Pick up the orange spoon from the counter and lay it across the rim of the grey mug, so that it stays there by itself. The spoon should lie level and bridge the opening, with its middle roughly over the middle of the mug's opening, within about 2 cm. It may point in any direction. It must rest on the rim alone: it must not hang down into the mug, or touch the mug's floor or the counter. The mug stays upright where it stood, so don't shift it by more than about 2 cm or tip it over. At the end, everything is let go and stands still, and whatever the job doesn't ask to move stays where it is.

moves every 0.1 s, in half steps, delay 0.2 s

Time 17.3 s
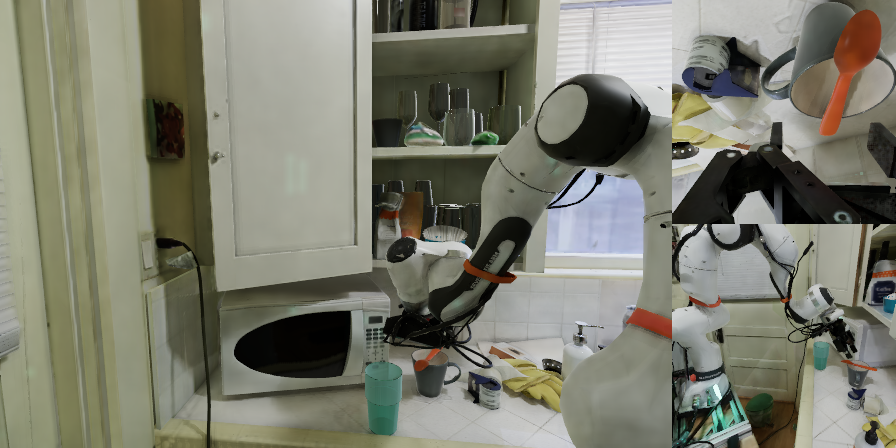C506 R566601480536580548420499561066e590481366

R502496494
hold
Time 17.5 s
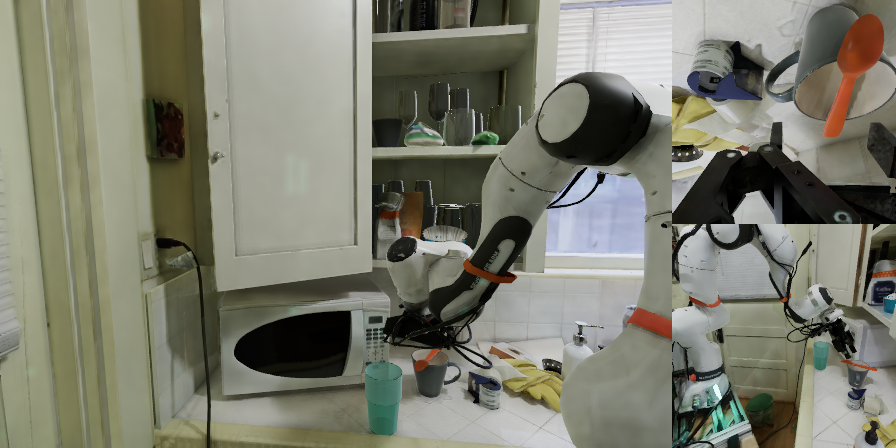C506 R566601479536580547421499561066e590480365

hold
hold
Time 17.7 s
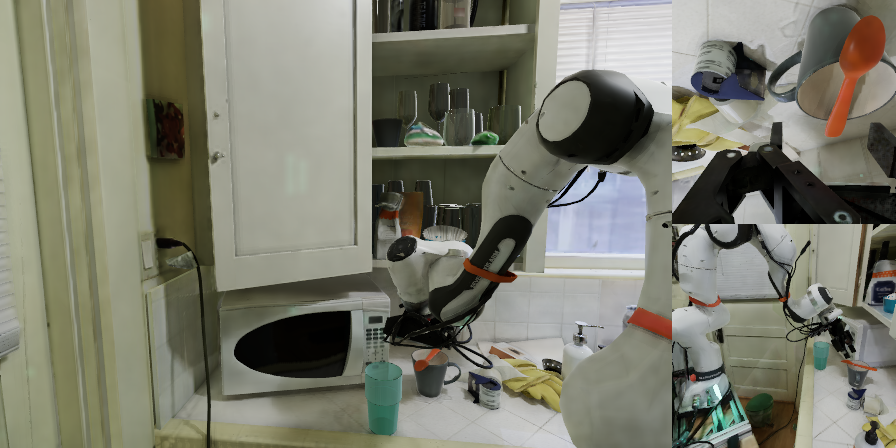C506 R566601478536580547421499562066e590480364

hold
hold
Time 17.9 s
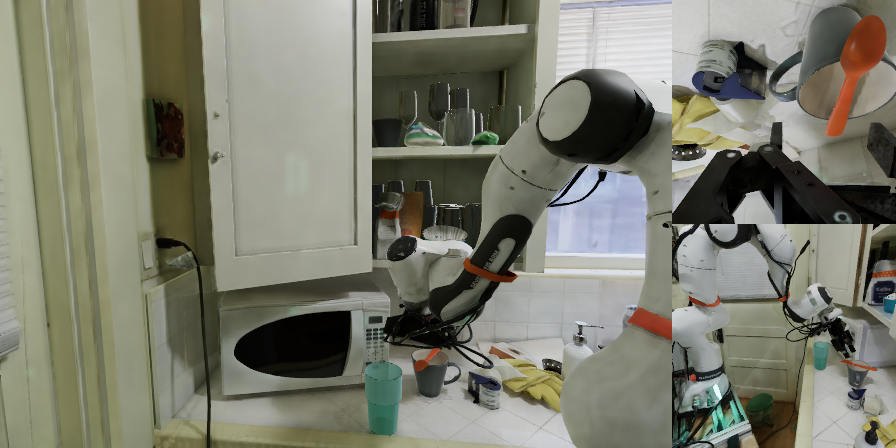C506 R567601478537580547421500562066e590480364

hold
hold
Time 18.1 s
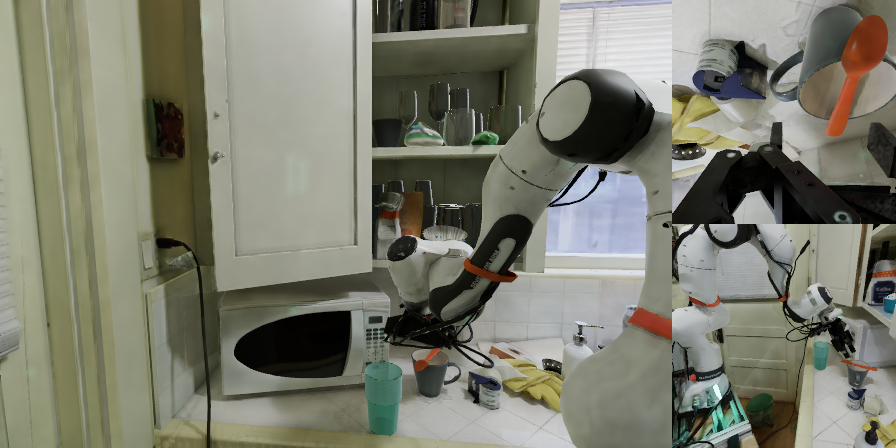C506 R567601478537580547421500561066e590480364

hold
hold
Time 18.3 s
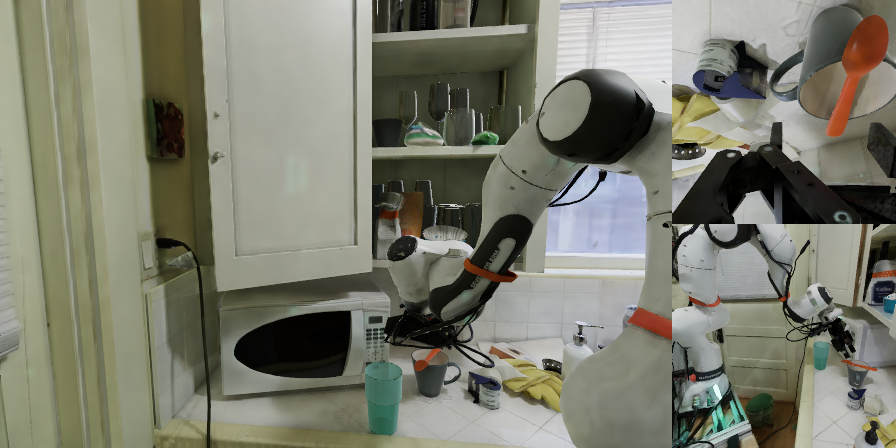C506 R567601478537580547421500561066e590480364

hold
hold
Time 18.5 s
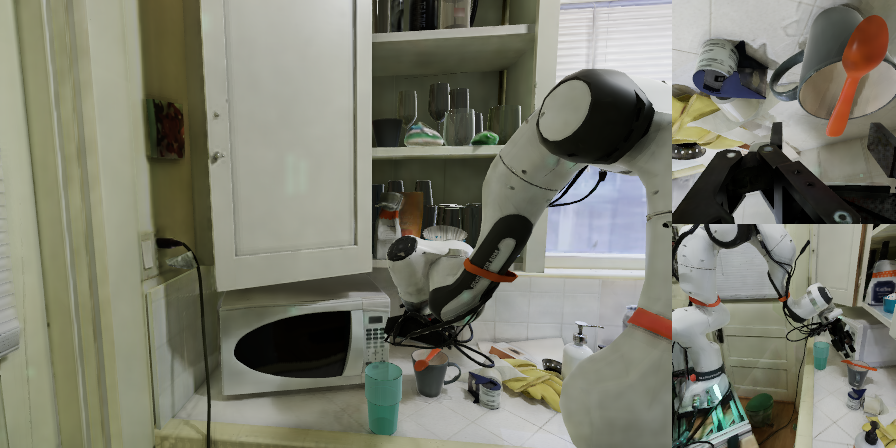C506 R567601478537580547421500561066e590480364

hold
hold
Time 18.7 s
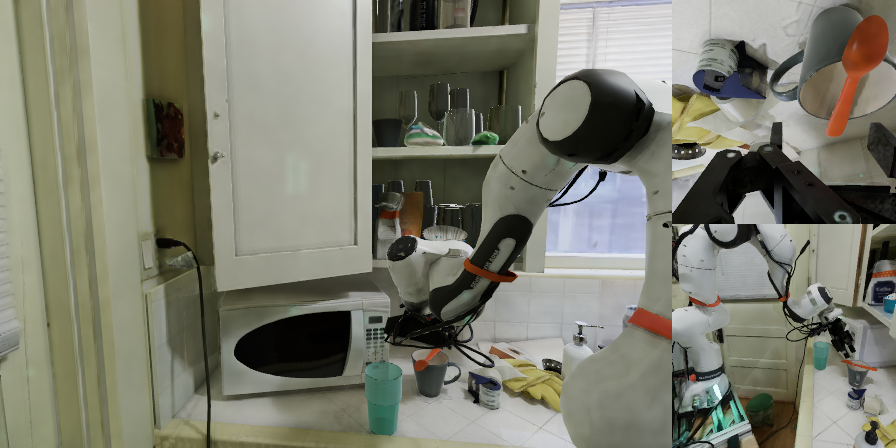C506 R567601478537580547421500561066e590480364

hold
hold
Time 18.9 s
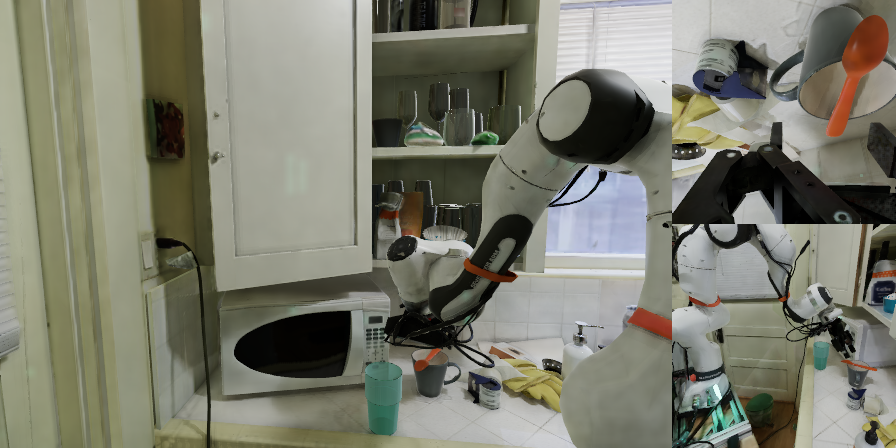C506 R567601478537580547421500561066e590480364

hold
hold
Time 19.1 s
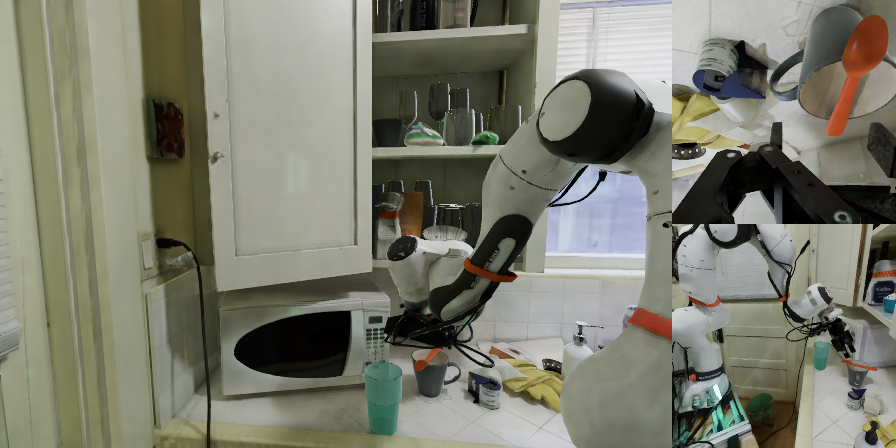C506 R567601478537580547421500561066e590480364

done
